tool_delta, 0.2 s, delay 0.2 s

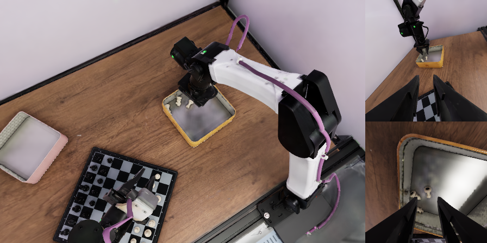R 44 692 338, -10 99 10, 74 14 -65, 37. L -77 564 67, 47 28 84, 76 36 -55, 25. Camera 750, 1 94 34, 100 -2 0

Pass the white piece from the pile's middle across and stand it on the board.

R505497501499499502501 L500500500500500500501
